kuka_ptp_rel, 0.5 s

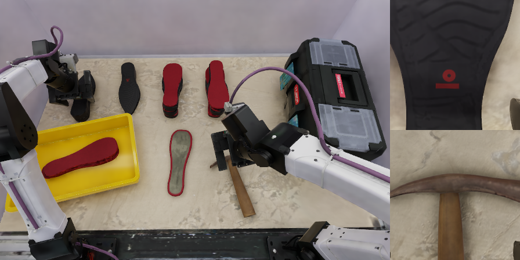R joints 40 80 52 -37 13 23, 241 -132 95, 45 10 -89, 24 -97 1, 89. L joints 13 129 103 -38 1 4, 494 419 38, 41 7 -91, 15 -99 -1, 89. Camera 0 -7 694, 49 -1 -87, -1 -100 0

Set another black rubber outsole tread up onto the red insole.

R: PTP_REL {A1 0.12, A2 -0.02, A3 -0.06, A4 0.05, A5 0.01, A6 0.10}
R: GRIP(90.4)
L: GRIP(90.2)
